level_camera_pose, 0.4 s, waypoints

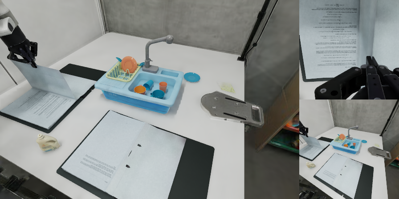R -516 363 610, 4 99 11, 35 -11 93, 1. Camera 559, 0 69 73, 100 0 0
R371591402504599511535489593001

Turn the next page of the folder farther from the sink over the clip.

R372597423502600507532493594000
